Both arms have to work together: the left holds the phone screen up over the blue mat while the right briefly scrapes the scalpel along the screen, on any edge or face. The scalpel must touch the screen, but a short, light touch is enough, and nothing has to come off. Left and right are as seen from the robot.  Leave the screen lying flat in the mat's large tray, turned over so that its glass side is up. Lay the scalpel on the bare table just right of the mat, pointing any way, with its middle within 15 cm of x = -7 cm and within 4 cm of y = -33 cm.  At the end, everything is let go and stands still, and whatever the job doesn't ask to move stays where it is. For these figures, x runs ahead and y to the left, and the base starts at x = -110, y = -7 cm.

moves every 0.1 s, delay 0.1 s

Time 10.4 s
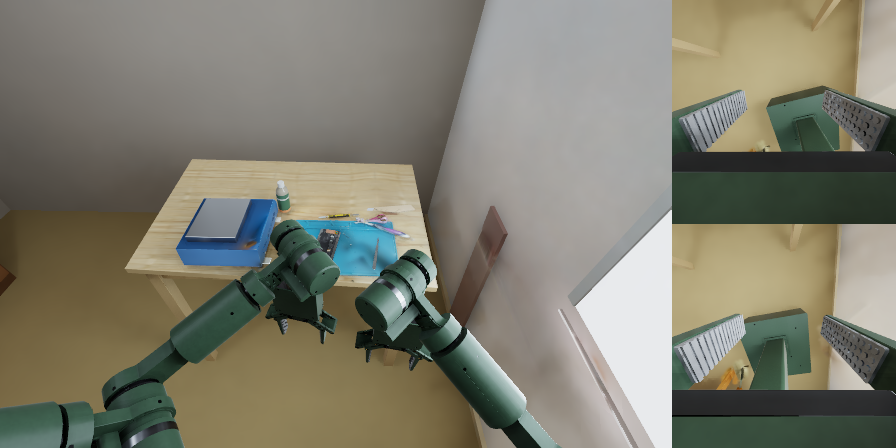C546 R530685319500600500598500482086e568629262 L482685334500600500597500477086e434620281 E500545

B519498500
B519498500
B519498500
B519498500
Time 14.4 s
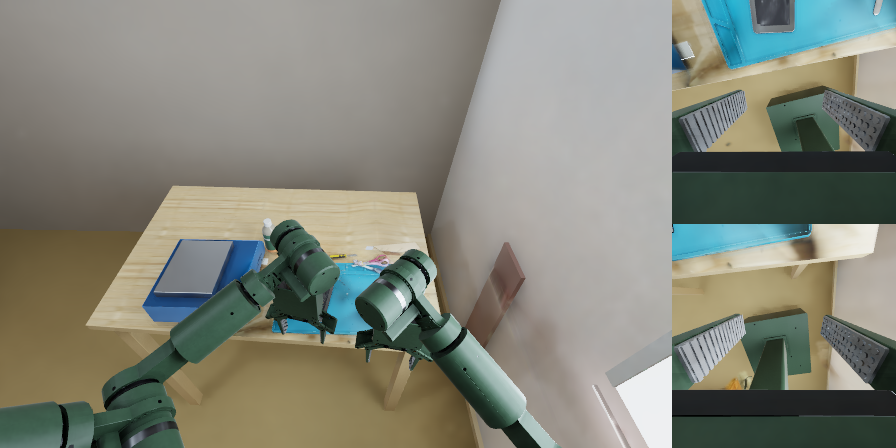C546 R530685319500600500598500482086e568629262 L482685334500600500597500477086e434620281 E500545

B519498500
B519498500
B519497500
B519497500
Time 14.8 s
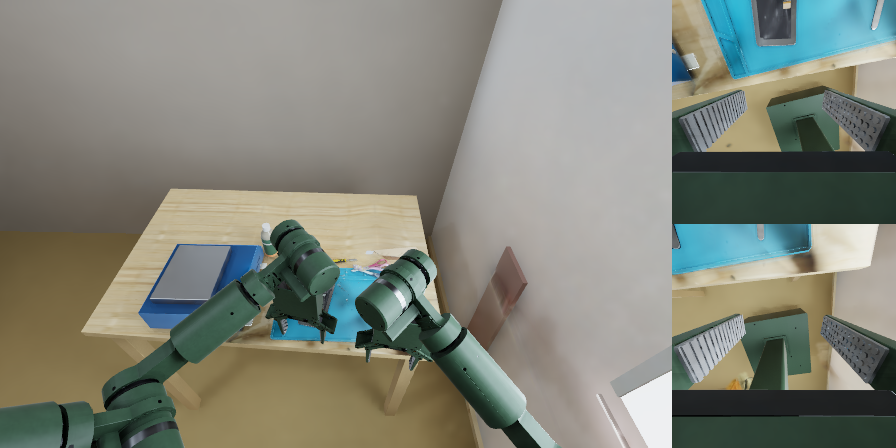C546 R530685319500600500598500482086e568629262 L482685334500600500597500477086e434620281 E500545

B519497500
B519498500
B519498500
B519498500
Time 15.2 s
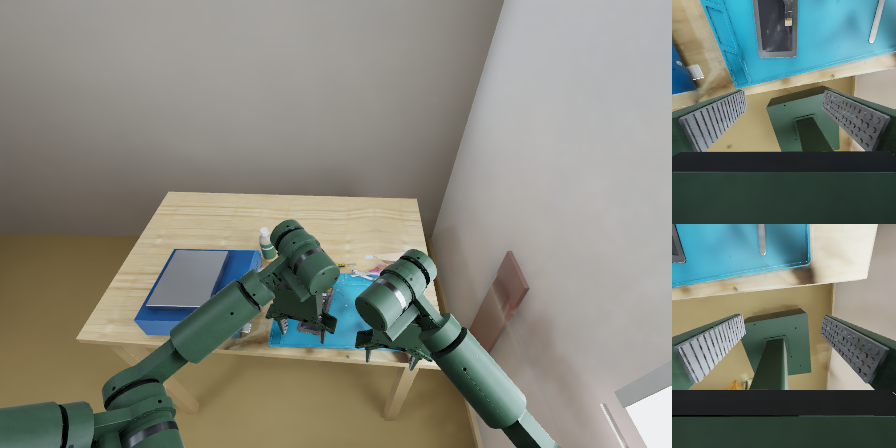C546 R530685319500600500598500482086e568629262 L482685334500600500597500477086e434620281 E500545

B519498500
B519498500
B519498500
B519497500
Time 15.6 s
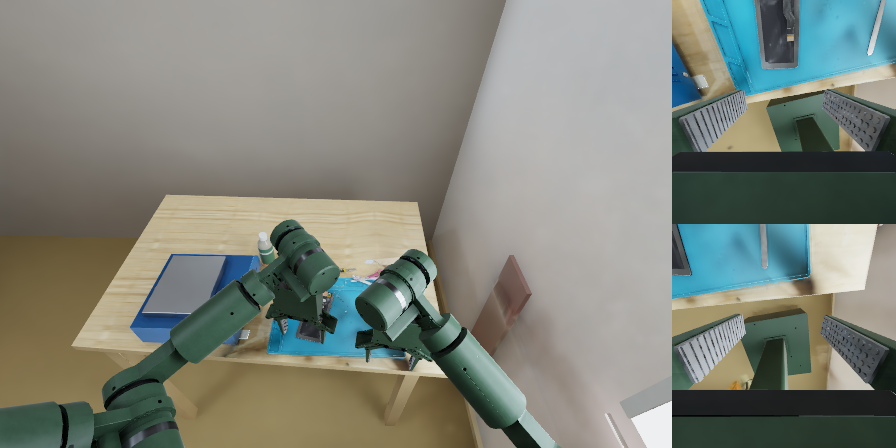C546 R530685319500600500598500482086e568629262 L482685334500600500597500477086e434620281 E500545

B519497500
B519497500
B519498500
B519498500
